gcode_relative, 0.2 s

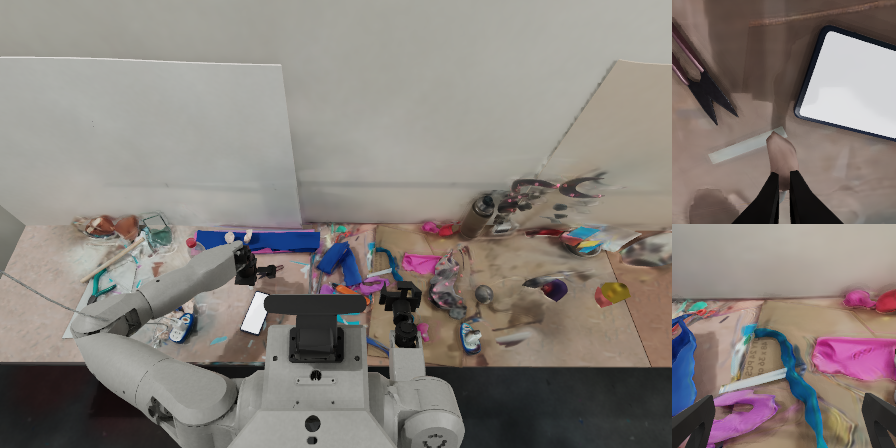R 452 -246 151, 94 -1 -35, -1 -100 -1, 89. L 490 284 73, -2 1 -100, -100 0 2, 6. Camera -93 -32 1436, 52 0 -85, 2 -100 1

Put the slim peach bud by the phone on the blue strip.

T2 G91 G1 X22.0 Y-17.3 Z4.0 A0.0 B0.0 C0.0 S3.0
